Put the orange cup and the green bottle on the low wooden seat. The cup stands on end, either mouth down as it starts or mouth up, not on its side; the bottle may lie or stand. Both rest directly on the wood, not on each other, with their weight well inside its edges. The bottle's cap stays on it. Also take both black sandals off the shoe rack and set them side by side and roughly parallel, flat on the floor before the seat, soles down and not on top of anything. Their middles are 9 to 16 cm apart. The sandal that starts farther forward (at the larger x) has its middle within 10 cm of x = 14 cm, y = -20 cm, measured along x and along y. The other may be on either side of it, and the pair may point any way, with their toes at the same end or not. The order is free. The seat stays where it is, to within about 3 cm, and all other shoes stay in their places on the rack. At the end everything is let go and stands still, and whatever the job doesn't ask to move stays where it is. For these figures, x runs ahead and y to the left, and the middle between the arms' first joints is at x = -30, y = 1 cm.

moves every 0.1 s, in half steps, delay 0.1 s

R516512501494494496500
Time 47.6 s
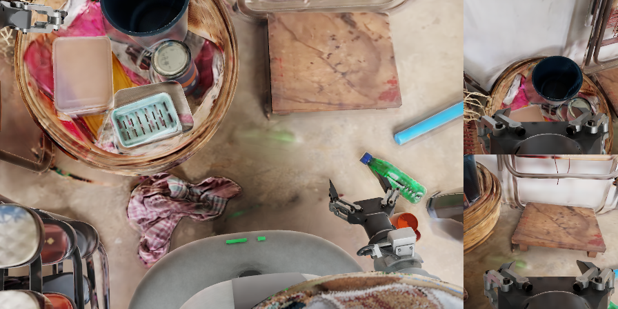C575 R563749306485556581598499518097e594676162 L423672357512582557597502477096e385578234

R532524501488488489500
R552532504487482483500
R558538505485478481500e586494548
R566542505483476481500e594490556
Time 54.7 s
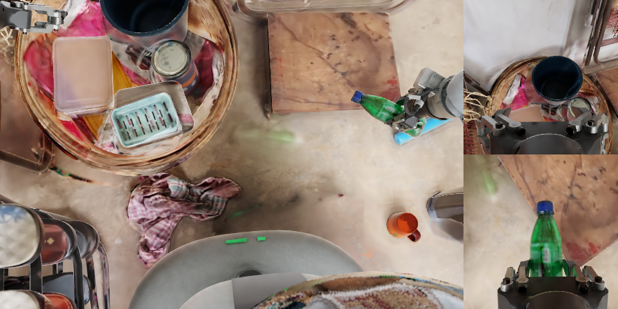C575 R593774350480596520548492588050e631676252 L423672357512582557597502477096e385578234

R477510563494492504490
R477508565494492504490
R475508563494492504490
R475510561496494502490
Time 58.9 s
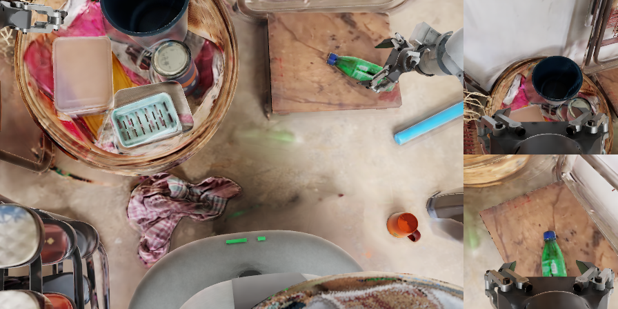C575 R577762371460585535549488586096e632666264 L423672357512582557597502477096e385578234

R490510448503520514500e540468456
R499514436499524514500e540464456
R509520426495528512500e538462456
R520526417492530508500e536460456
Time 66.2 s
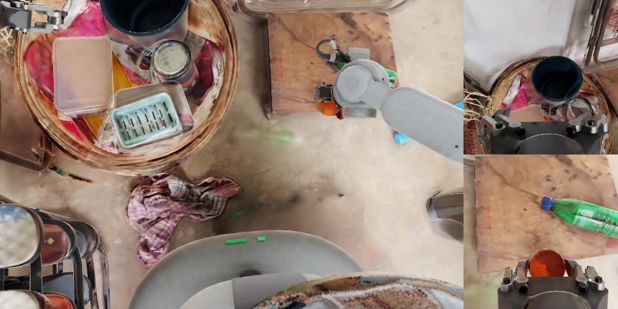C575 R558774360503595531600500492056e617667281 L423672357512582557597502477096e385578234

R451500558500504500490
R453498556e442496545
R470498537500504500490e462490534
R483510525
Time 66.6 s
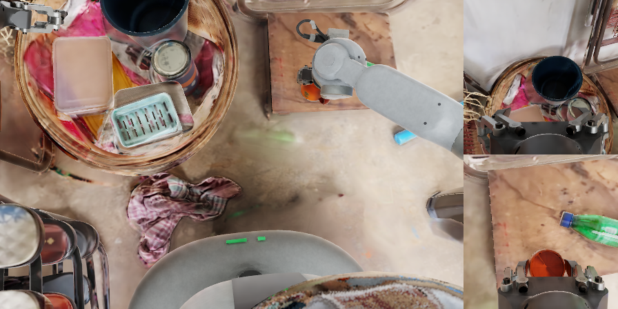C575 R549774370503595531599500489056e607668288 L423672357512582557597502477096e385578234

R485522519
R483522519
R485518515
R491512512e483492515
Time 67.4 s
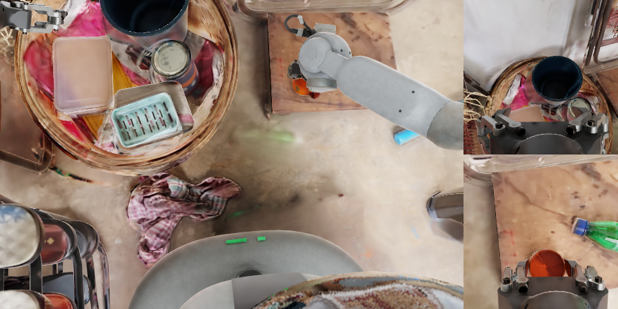C575 R546781374504595531599500489056e600668293 L423672357512582557597502477096e385578234

R500516502
R500510502
R500504502500502500528
R500502502502502500528e500488510
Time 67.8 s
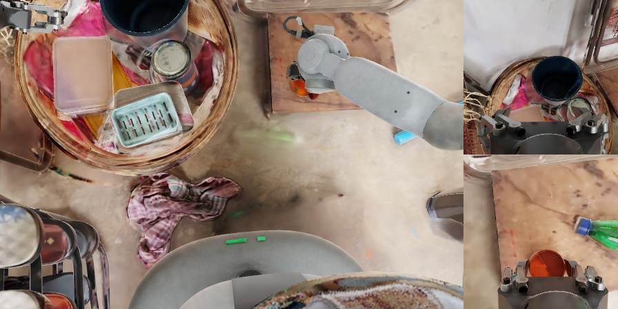C575 R546782375504595531599499488060e598668294 L423672357512582557597502477096e385578234

R500502500500500500523e500486508
R504500500500498498507
hold
hold
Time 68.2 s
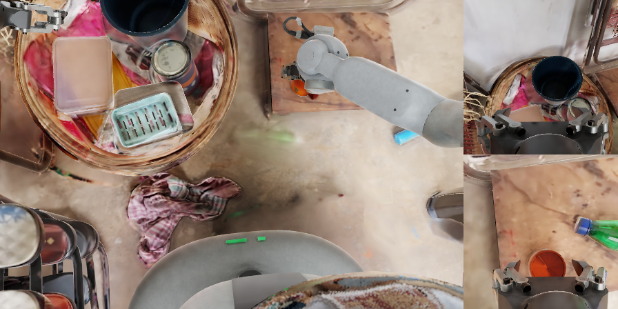C575 R546783374504595531599499488083e598667294 L423672357512582557597502477096e385578234

hold
hold
hold
hold
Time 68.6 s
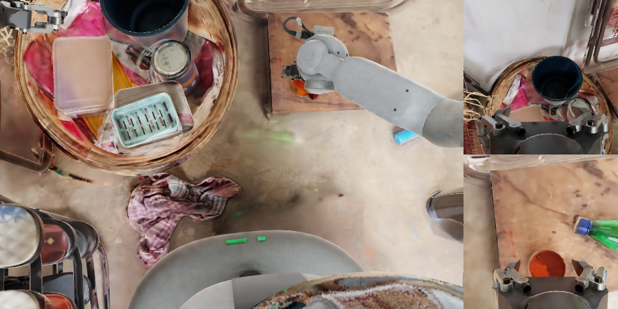C575 R546783374504595531599499488083e598667294 L423672357512582557597502477096e385578234

hold
R498470496500500500513
R498440492500500500513
R485412483502500502510
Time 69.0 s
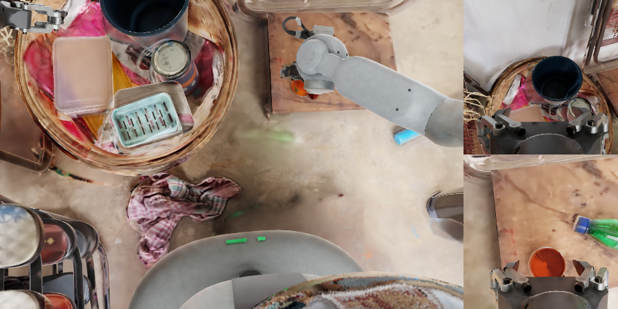C575 R545778373505595530599499488093e601665294 L423672357512582557597502477096e385578234

R473400473
R456412462502496502500
R448426462504494502500
R446450458508488502500
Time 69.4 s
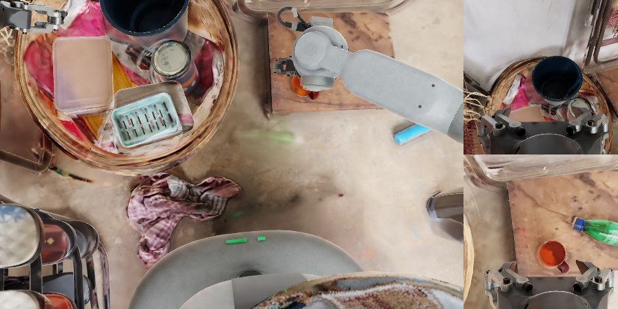C575 R538761366504595532599499489096e607660294 L423672357512582557597502477096e385578234

R446464462512480505500
R448476458514476505500
R448482454516476505500
R446486450516474505500
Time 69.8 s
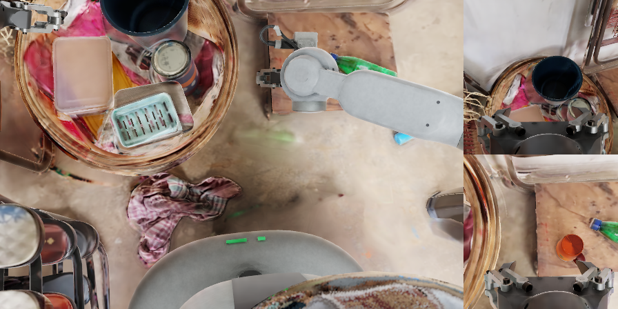C575 R527754359495591542600503504096e610659292 L423672357512582557597502477096e385578234

R446486448514472505500
R448488448514472505500
R446490450516472507500
R446492448514472507500
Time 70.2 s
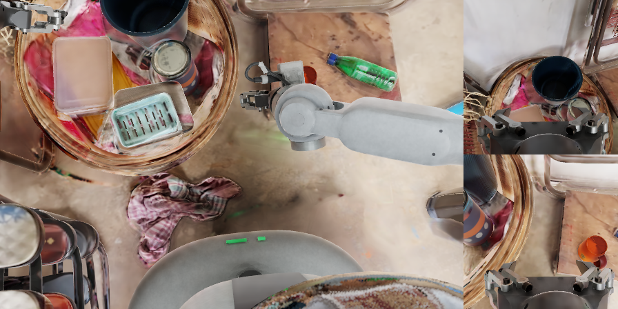C575 R515751350482584551597505525096e612660290 L423672357512582557597502477096e385578234

R448492446512472505500
R448492448514474507500
R448494448514474507500
R450496446512474507500
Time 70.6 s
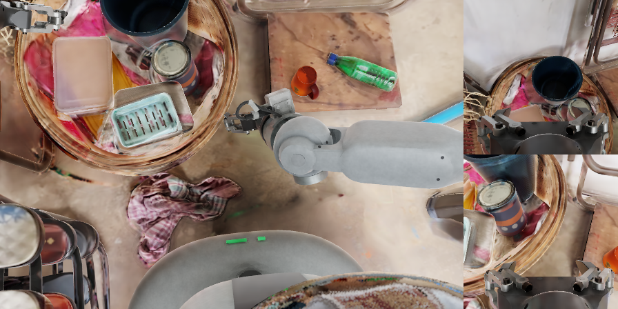C575 R504748341469578555590506544096e614661289 L423672357512582557597502477096e385578234

R448494448512474507500
R450496446510474506500
R448496446510474506500
R448494448510476508500
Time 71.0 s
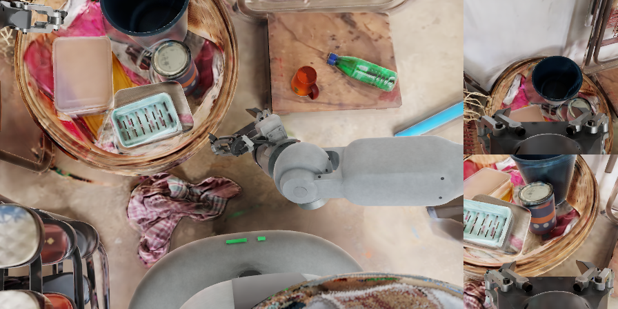C575 R494746331455571554580506560096e613662288 L423672357512582557597502477096e385578234

R446494444508476508500
R446496444508476506500
R446494446508476506500
R446496444508476508500
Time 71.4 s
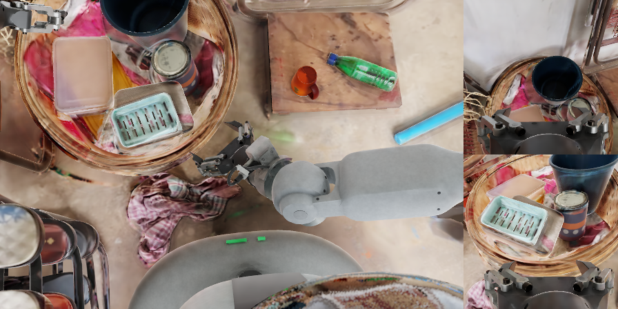C575 R483744321442565550568505573096e612663289 L423672357512582557597502477096e385578234

R446496446508476508500
R448498444506476506500
R448496448506476506500
R448496448506476506500
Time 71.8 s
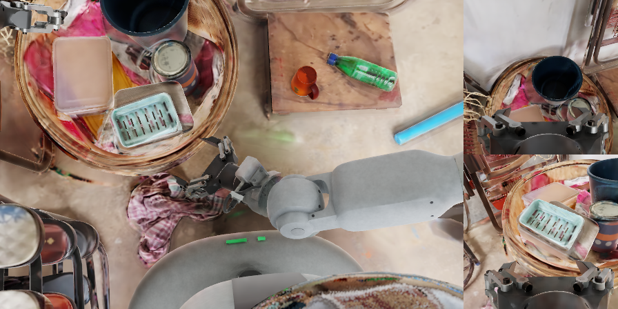C575 R472743310430559541554505584096e608664291 L423672357512582557597502477096e385578234

R448496450508478504500
R448496448506478504500
R446496446504478506500
R448496450506478506500
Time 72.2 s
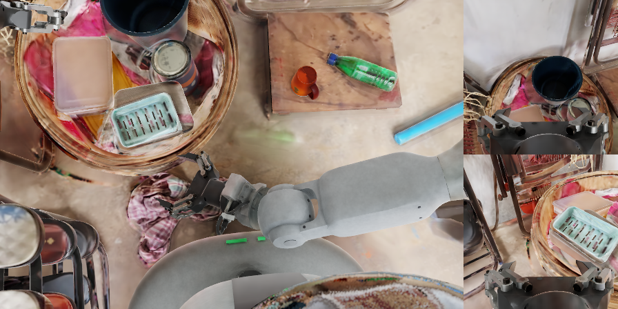C575 R462742300422554532540504591096e603666293 L423672357512582557597502477096e385578234

R450496448506478506500
R450496448504478504500
R450498448504478504500
R448496448504478504500e464516506
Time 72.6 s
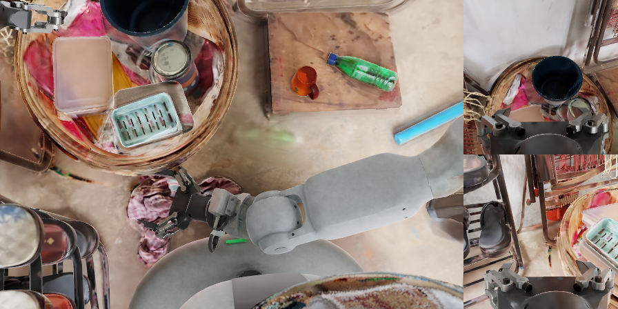C575 R452740289416550521525502597096e596667295 L423672357512582557597502477096e385578234

R448498446504480504500e462516504
R467498471502488502500
R471498473502490502500
R471500471502488502500
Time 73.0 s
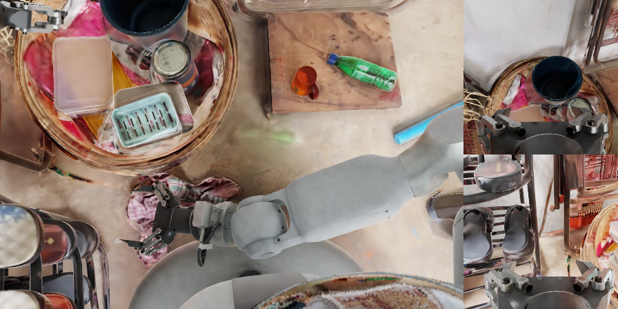C575 R445740281413548513515501599096e590669297 L423672357512582557597502477096e385578234

R468498465502486502500
R481500481502492500500
R485500487500494500500e492512496
R485502485500494500500e492514492
